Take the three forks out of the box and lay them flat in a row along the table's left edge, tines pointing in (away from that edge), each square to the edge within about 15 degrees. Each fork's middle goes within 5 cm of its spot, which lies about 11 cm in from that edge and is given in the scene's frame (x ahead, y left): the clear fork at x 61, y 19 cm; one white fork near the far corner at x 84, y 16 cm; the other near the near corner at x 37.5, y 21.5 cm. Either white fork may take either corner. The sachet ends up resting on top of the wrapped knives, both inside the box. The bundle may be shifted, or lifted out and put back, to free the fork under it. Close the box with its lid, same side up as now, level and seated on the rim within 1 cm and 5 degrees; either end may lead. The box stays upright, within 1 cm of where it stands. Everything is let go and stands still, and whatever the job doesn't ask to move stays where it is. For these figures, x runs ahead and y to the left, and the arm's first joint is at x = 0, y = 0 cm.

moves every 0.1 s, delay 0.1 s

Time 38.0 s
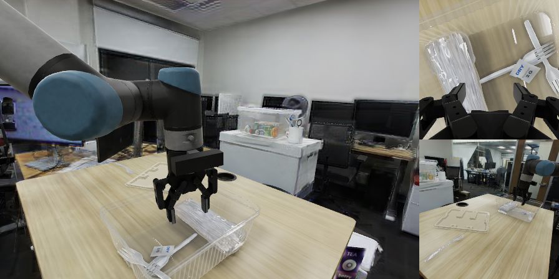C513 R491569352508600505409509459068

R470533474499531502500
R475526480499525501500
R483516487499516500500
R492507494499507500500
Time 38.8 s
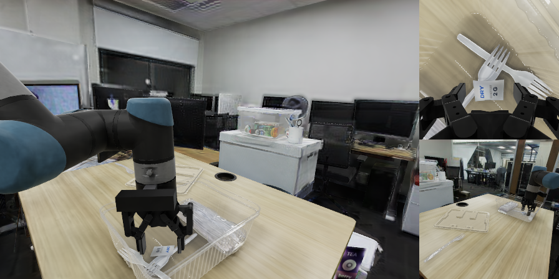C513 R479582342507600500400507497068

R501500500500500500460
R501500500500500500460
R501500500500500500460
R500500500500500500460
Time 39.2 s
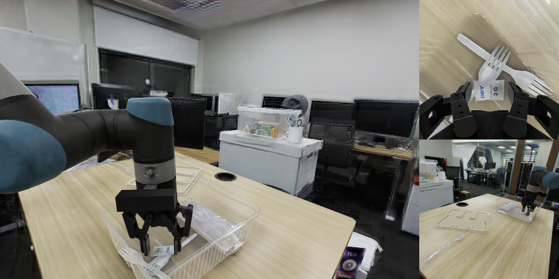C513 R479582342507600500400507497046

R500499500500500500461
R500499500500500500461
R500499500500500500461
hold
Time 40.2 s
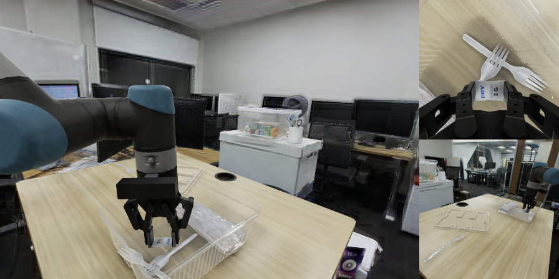C513 R480575343506600500400506498039

R524461523
R524461524
R515475516
R506490508
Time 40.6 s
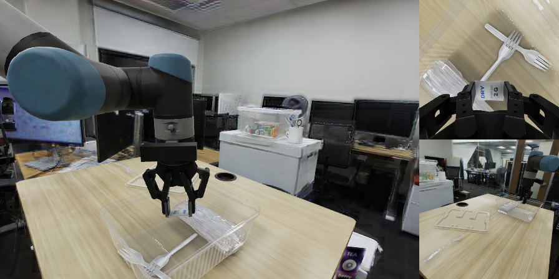C513 R487563349507600500400507498039

R499501501
hold
R509506509
R528521525
R544536542
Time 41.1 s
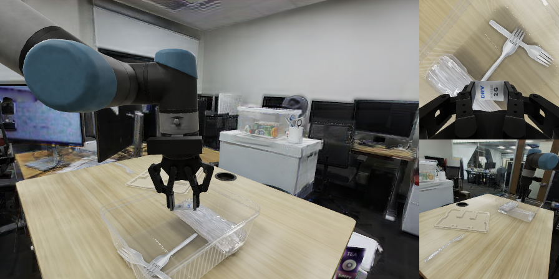C513 R490561352507600500400507498039

R540536540
R522521523
R506506507
hold
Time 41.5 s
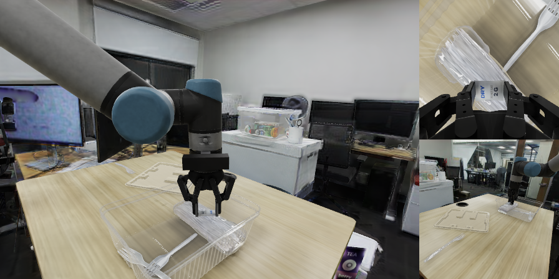C513 R502571363507600500400507498039

hold
hold
R500500501500500500514
R500500501500500500513
R500496500500500500513
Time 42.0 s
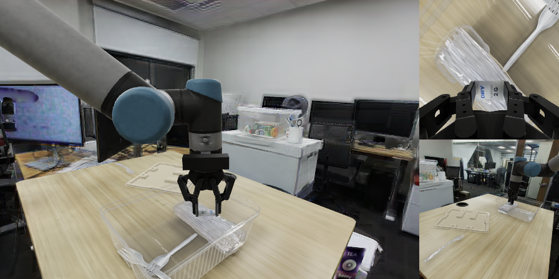C513 R502571364507600500400507498041

R500491500500500500510
R497480496500508500500
R494471492500516501500
R486462483501522502500
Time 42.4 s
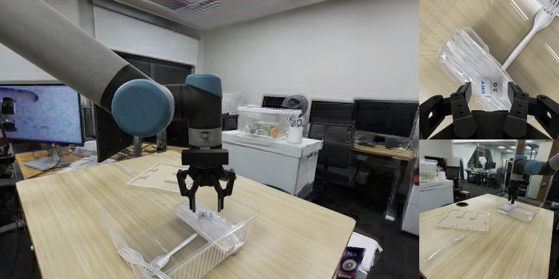C513 R501568363506600500400506502052

R480459477501522502500
R485471481501515501500
R493487491500507501500
R499499498
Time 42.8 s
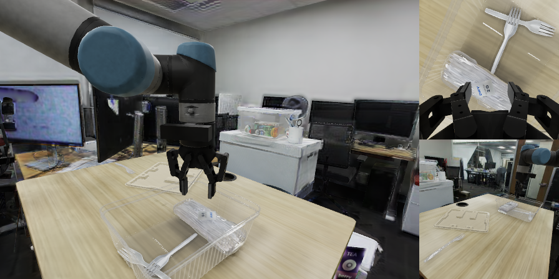C513 R496556357504600500403504525052

hold
hold
hold
R496517493500507500500
R486554480501521502500
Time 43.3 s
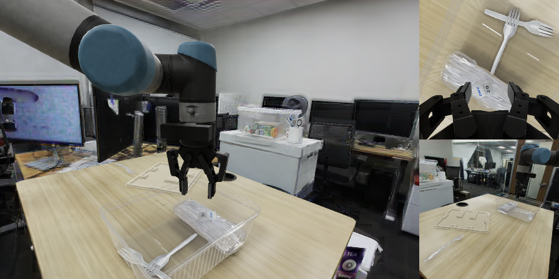C513 R496556357504600499403504526052

R474586468501534503500
R472580470501532504500
R482543484500518502500
R494512496500505501500
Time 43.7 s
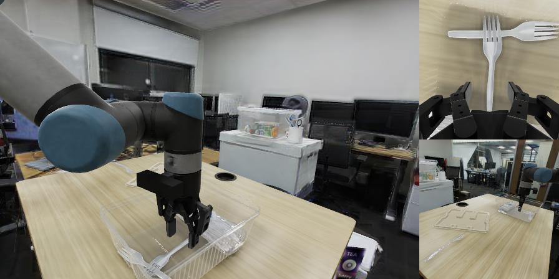C513 R488580348500600500417501556052

hold
hold
hold
R500501500500500500460
R500500500500500500460
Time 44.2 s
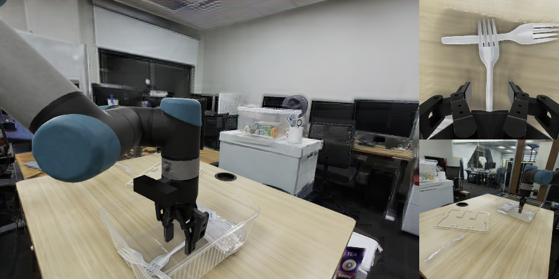C513 R487582347500600500419500558052

R500500500500500500460
R500500500500500500464
R500500500500500500479
R500500500500500500488
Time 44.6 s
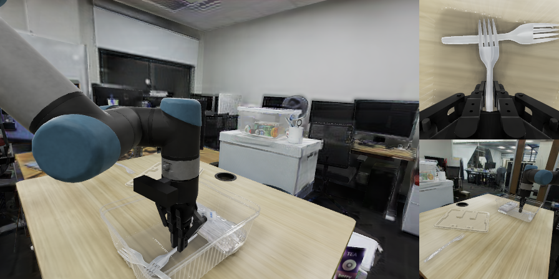C513 R487582347500600500419500558010

R500500500500500500491
R500500500500500500491
R500500500500500500491
hold
R500495500
R500491500
R500478500
R501469500
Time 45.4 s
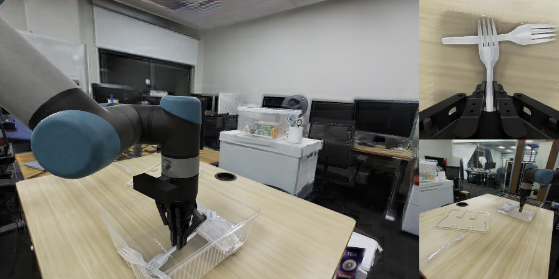C513 R487581347500600500419500558009

R502453500
R502445500
R502438500
R501438500
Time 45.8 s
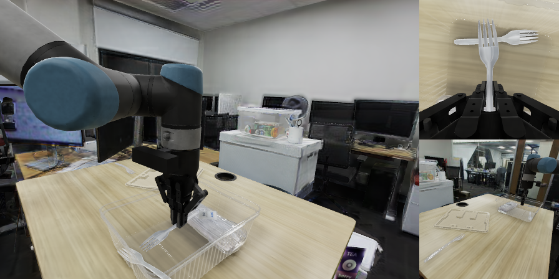C513 R487564347499600500419500558009

R501459500
R501480500
R501497500
R501498500
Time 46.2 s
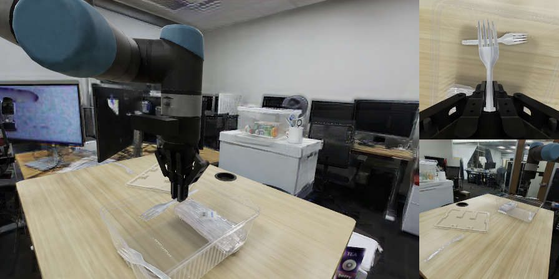C513 R487552347500600500419500558009

R501498500
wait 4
R503499504500499500491
R509498517500495500491
R518498538500488500491
R525499562500481501491
R528501584500475501491
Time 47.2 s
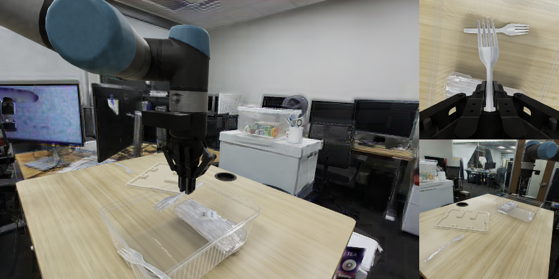C513 R491550356501600500414501551009

R526504605500471501491
R518508625500468500491
R507513641500465501491
R491519653500463501491
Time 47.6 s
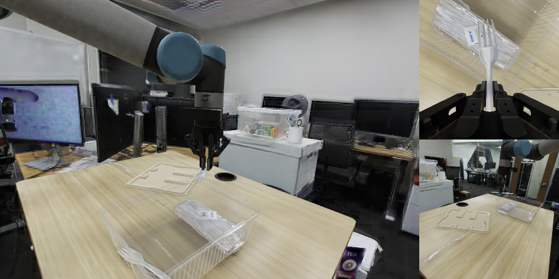C513 R500551394501600500401501517009

R489516600500475501491
R476520602500476500491
R461525613499473500491
R464522602499476500491
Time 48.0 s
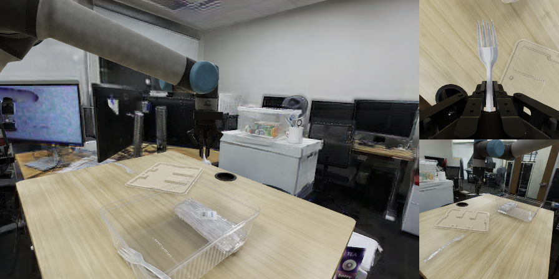C513 R495556436500600500402501482009

R454524595499476501491
R441528597500475501491
R447525587500478501491
R443526574500481501491
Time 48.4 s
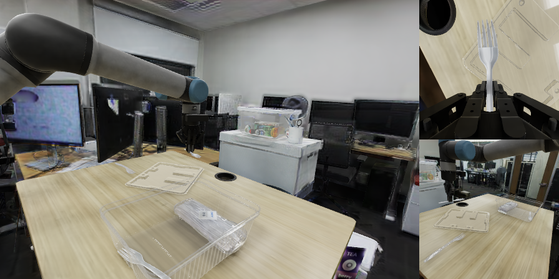C513 R478564474500600500413501451009

R439526568499481501491
R422532583499476500491
R436527559499482500491
R459518535499489500491
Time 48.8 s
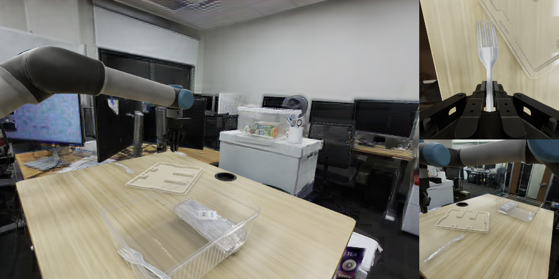C513 R456572499500600500427500432009

R480511515499495501491
R494506504
R498506500
R499506500
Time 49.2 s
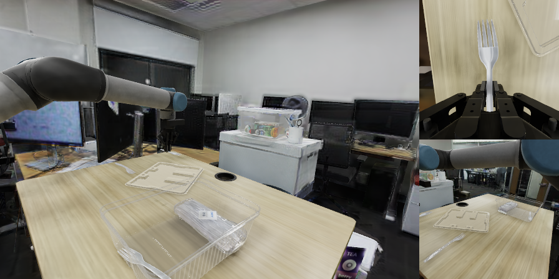C513 R449574506500600500432500427009

R499506500
R499504500
R499502499
hold
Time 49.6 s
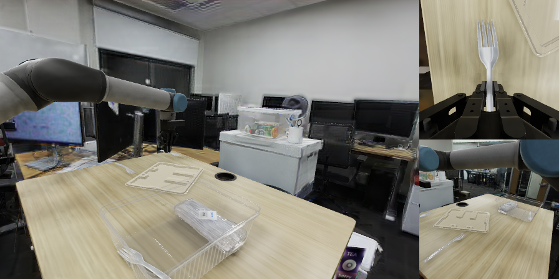C513 R449575506500600500432500427009

hold
R500505501
R500517501
R500522500
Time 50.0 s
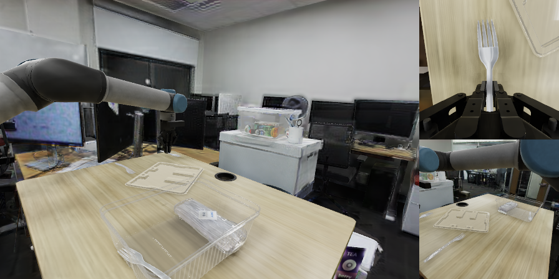C513 R449577506500600500432499427009

R499516499
R499506499
R500502500
hold
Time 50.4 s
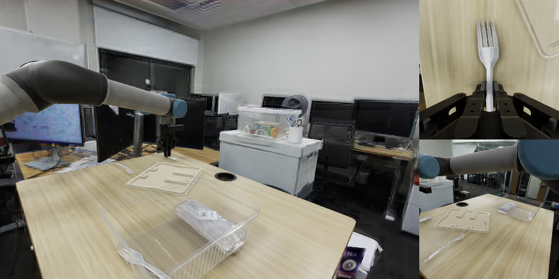C513 R449581506500600500432499427009

hold
hold
R500500500500500500533
R500500500500500500533
R500496500500500500533
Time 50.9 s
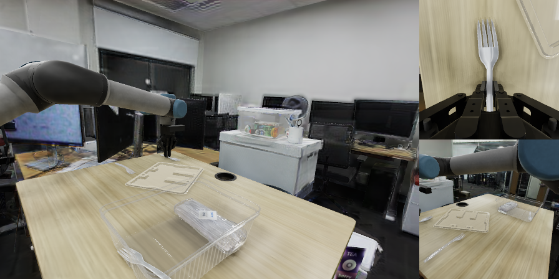C513 R449582506500600499432499427014

R500492500500500500523
R500481498500500500509
R501471496
R504460485501508499500
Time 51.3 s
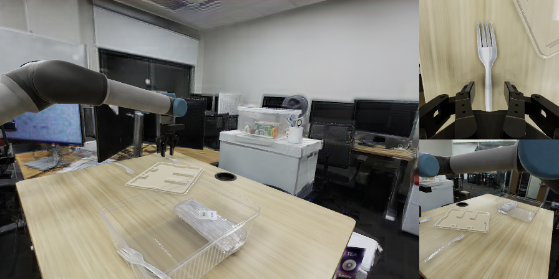C513 R448579505499600499432499427042

R508456475501517499500
R507467479501515499500
R505481491501507500500
R502494499
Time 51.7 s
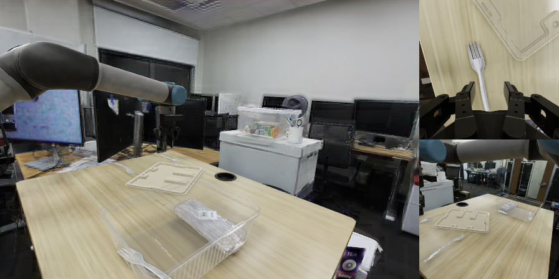C513 R449568499500600499422499437042

R502495499
R503495499
R503495499
R502496500
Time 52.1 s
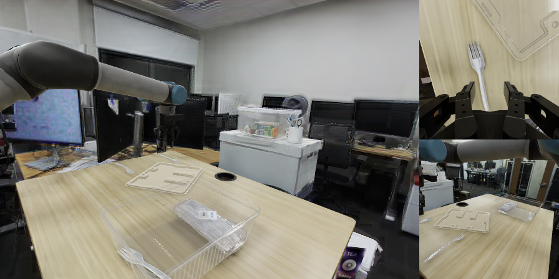C513 R450567499499600500422499437042

R501497500
hold
hold
hold
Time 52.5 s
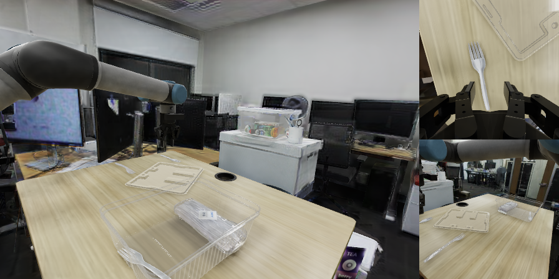C513 R450567499499600500422500437042

R503499498500501500500
R510498491500505500500
R521495481500510500500
R532493470500516500500
R541490460500522500500
R548489449500527500500
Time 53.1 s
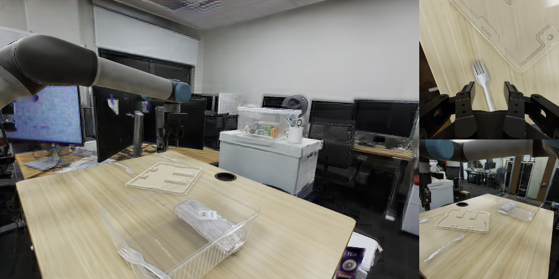C513 R458565491500600500414500449042

R553487439500532500500
R557486429500535500500
R557486420500539500500
R555486411500542500500
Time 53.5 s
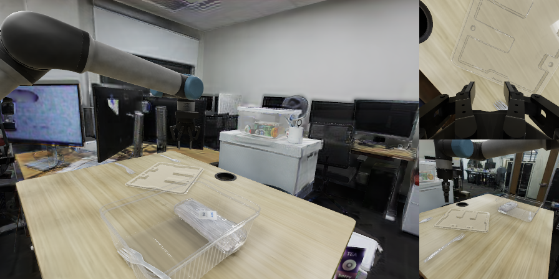C513 R477560469499600500401499486042

R551486404500544500500
R545487398500546500500
R539488393500547500500
R530490391500549500500
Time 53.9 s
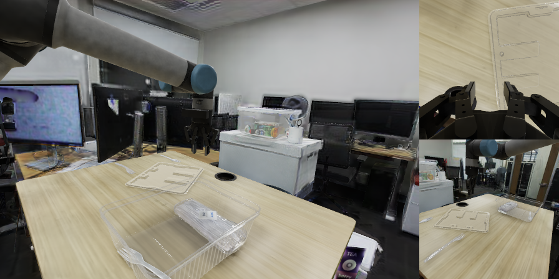C513 R495555434499600500409499541042

R522492391500549500500
R513494392500549500500
R506495394500548500500
R498497399500547500500
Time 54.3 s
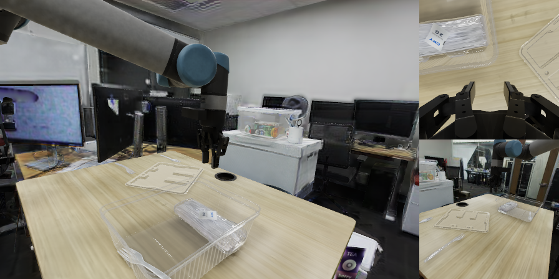C513 R503552394500600500449500586042

R491499405500546500500
R485501412500544500500
R481502420500541500500
R478504429500538500500
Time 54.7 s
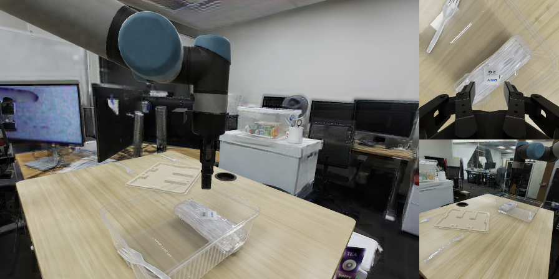C513 R499551360500600500503500600042

R477504438500535500500
R478505447500531500500
R480505456500526500500
R482505466500520500500
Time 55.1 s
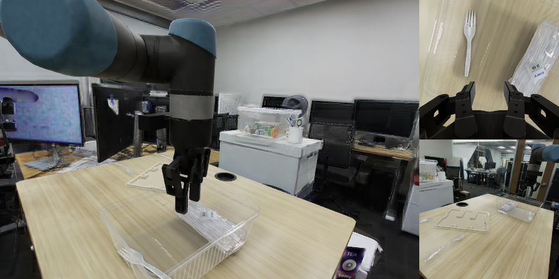C513 R492552338500600500545500590042

R486504476500515500500
R491503486500509500500
R496502494500504500500
R499502499
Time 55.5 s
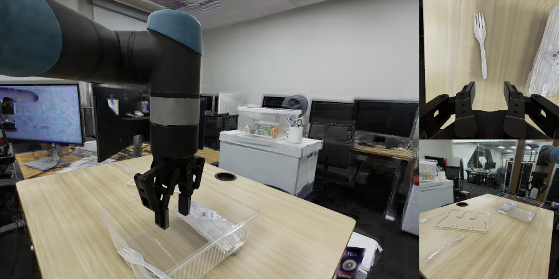C513 R487553330500600500559500580042

hold
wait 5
R501510500
R503531500
R504557500
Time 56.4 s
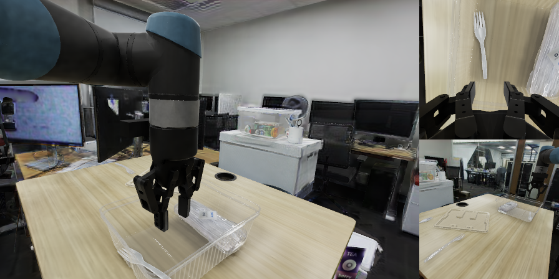C513 R487555330500600500560499580042

R501572500
R497570500
R495550501
R497524500
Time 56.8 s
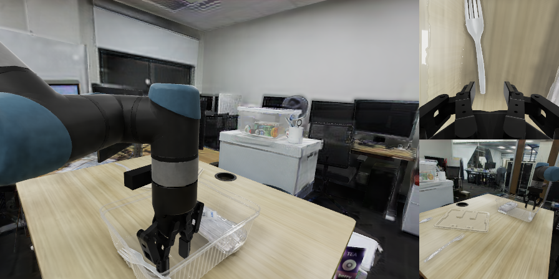C513 R487578330500600500560499580042

R499506500
hold
hold
hold
R500500500500500500460
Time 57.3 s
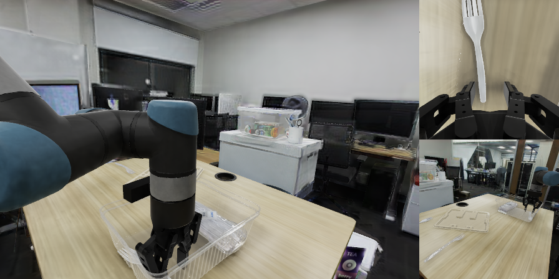C513 R487582330500600500560500580042

R500500500500500500460
R500500500500500500460
R500500500500500500474
R500499500500500500490
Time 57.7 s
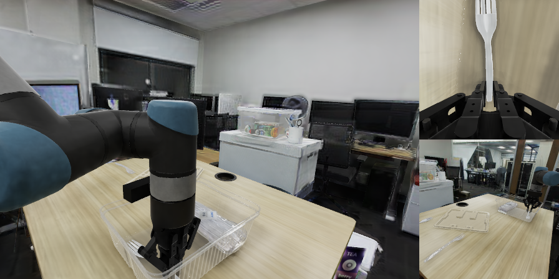C513 R487582330500600500560500580010

R500499500500500500491
R500499500500500500491
R500499500500500500491
R500495500
R500490500
R501478500
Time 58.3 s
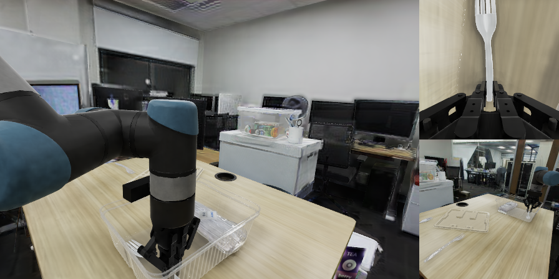C513 R487581330500600500560500580009

R501468500
R502453500
R501444500
R501443501
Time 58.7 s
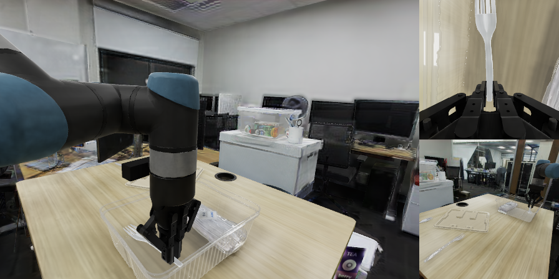C513 R487570330499600500560500580009

R499448501
R489453509500492500491
R480453516500484500491
R483469515500486499491
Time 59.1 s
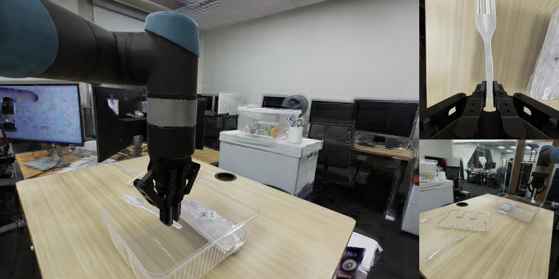C513 R484552331499600500556500583009

R494485507500494499491
R501498501
hold
hold
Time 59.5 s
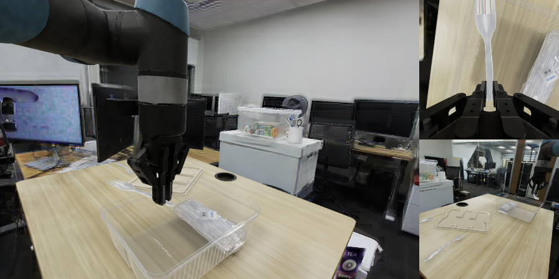C513 R482546334499600500548500587009

hold
R499500504500498500491
R497502513500493500491
R493504528500486500491
R488508543500478500491
R482512556500472500491
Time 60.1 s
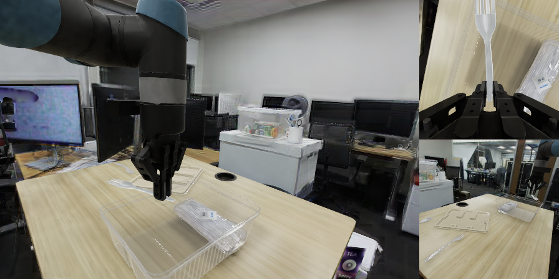C513 R480547340500600500538500592009

R475516567500465500491
R466518575500460500491
R456520582500455500491
R447521584499452500491
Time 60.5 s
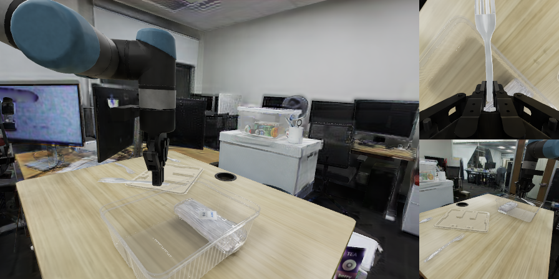C513 R471551364500600500495500600009

R437522585499449500491
R427523583499446501491
R418523578500444501491
R411523572500444501491
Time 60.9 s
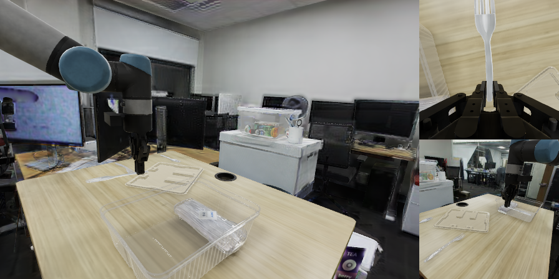C513 R448558395500600500436500577009

R405523563500444500491
R402523554500445500491
R401522544500446500491
R403520534499449501491
